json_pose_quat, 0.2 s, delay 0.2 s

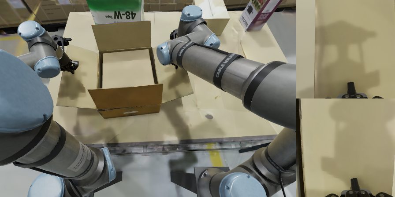R 587 -162 244, 0 0 -100, 13 -99 0, 0. L 544 409 243, 17 2 -98, 13 -99 0, 0. Camera 64 -4 900, 44 0 -90, 1 -100 1
{"right": {"position": [0.587, -0.162, 0.244], "rotation": [0.000, 0.998, 0.066, -0.001], "gripper": 0.000}, "left": {"position": [0.544, 0.409, 0.243], "rotation": [0.005, -0.994, -0.065, -0.087], "gripper": 0.000}}

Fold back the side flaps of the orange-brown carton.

{"right": {"position": [0.588, -0.168, 0.206], "rotation": [0.001, 0.998, 0.065, -0.001]}, "left": {"position": [0.543, 0.413, 0.206]}}
